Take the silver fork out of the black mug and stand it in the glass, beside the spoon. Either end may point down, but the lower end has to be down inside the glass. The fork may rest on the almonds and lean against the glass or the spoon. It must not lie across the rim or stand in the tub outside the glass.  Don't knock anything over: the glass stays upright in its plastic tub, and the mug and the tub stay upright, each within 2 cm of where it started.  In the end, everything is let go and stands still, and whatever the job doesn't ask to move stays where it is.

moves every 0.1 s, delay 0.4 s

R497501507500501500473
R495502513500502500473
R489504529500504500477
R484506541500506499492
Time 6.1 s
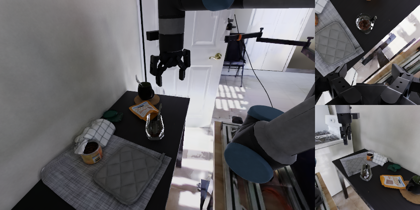C534 R511560373502600500587498550085

R478508556500508499500
R476509562500509499500
R476510566500510499500
R475511566500511499500
R475512566500511499500
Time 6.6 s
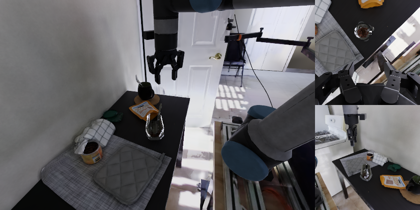C534 R506562385502600500590498544058

R475512566500511499500
R476513566500512499500
R476513566500512499500
R476514565500513499500
R475515566500513499500
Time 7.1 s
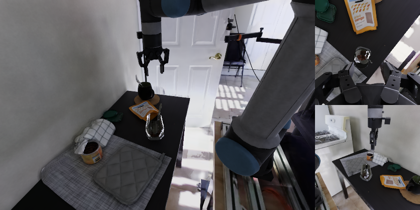C534 R496566412503600500595497531058

R475517565500514499500
R476517565500514499500
R476519565500515498500
R477520565500516498500
R477522562500517498500
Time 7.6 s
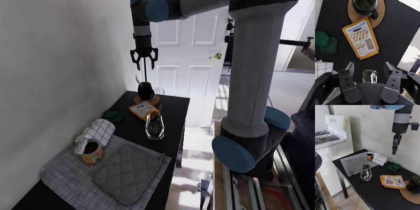C534 R484571442504600500599496512058

R479522559500518499500
R482522550499516499500
R485520542499515499500
R490516528499510499500
R494512519500508499500
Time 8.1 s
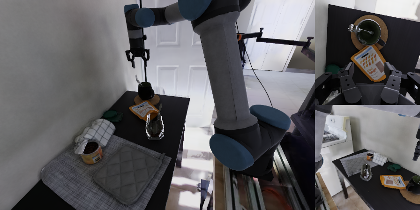C534 R472578472505600499599495488058

R499507508499503499500
R500505503
R501503500
R501503499
R502503499
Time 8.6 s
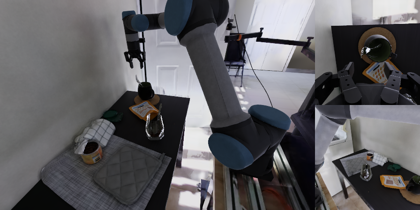C534 R465586490506600498594494468058

R501503499
hold
hold
hold
hold
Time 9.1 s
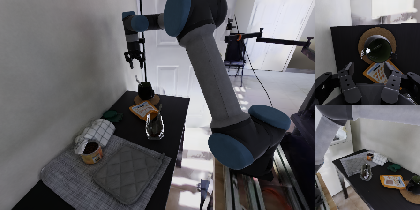C534 R466586490506600498594493467058

R501506502502501500500
R503513505503501499500
R504525506505501499500
R503532505505501499500
R502535502504501500500
R501531501
R500522500500500500488
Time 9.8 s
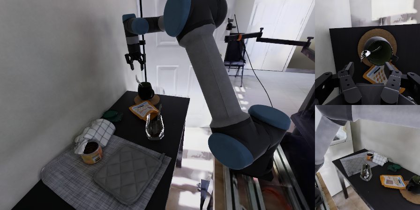C534 R466590491507600500594493466058

R500517500500500500488
R500508500500500500460
R500504500500500500460
R500500500500500500460
R500500500500500500472
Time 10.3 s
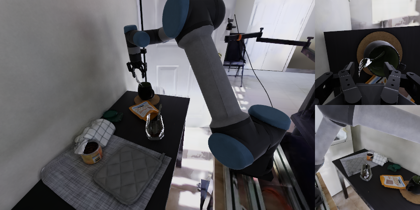C534 R467603492508600503593494465051

R500500500500500500487
R500499500500500500493
R500499500500500500493
R499500500500500500493
R497492501
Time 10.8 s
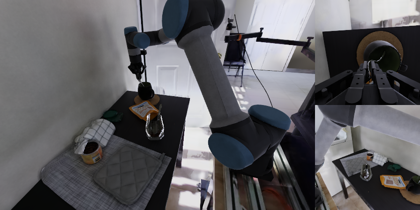C534 R467605492508600503593494465007

R495485501500499502493
R491467501501499504493
R488453501501499506493
R490434502501500506493
R494426501501500507494
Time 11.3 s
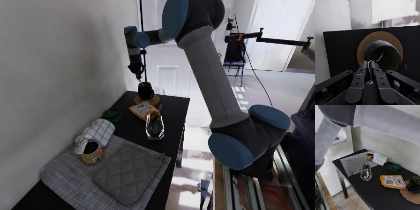C534 R467603492508600503593494465007

R503427487501500506494
R509433473501499506494
R515450451501499505494
R516464439501500506494
R517478429501500505494
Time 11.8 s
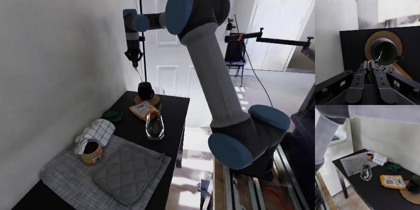C534 R463580492499600504594502466007

R516482428501500505494
R516488427501499503494
R515491427501500503494
R515494427
R514495426
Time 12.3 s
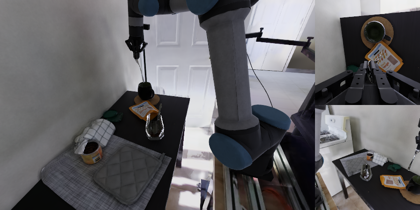C534 R470563469491600504594509466007

R513498426
R512500426
R513502427
R513503429
R511505439
